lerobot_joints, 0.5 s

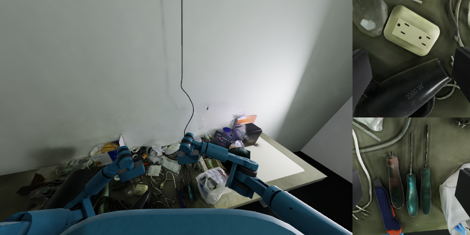R joints 154 -103 17 61 55 -95 -118, 486 -65 173, 3 1 -100, 10 -100 0, 72. L joints -109 -83 137 -114 -22 121 -79, 403 292 151, -1 0 -100, 40 -92 0, 61. Torso joints 417. Base. Camera 54 -2 867, 85 1 -53, 0 -100 -3
{"right_j1.pos": 153.7, "right_j2.pos": -102.8, "right_j3.pos": 17.0, "right_j4.pos": 61.1, "right_j5.pos": 54.9, "right_j6.pos": -94.9, "right_j7.pos": -117.5, "right_grip.pos": 99, "left_j1.pos": -108.8, "left_j2.pos": -82.8, "left_j3.pos": 136.9, "left_j4.pos": -114.0, "left_j5.pos": -21.7, "left_j6.pos": 120.6, "left_j7.pos": -79.1, "left_grip.pos": 85, "t1.pos": 417.5, "forward.pos": 0.0, "left.pos": 0.0, "turn_left.pos": 0.0}

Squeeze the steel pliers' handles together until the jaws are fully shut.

{"right_j1.pos": 153.7, "right_j2.pos": -102.8, "right_j3.pos": 17.0, "right_j4.pos": 61.1, "right_j5.pos": 54.9, "right_j6.pos": -94.9, "right_j7.pos": -117.5, "right_grip.pos": 100, "left_j1.pos": -110.1, "left_j2.pos": -73.3, "left_j3.pos": 129.1, "left_j4.pos": -115.3, "left_j5.pos": -28.8, "left_j6.pos": 118.6, "left_j7.pos": -63.8, "left_grip.pos": 100, "t1.pos": 417.5, "forward.pos": 0.0, "left.pos": 0.0, "turn_left.pos": 0.0}
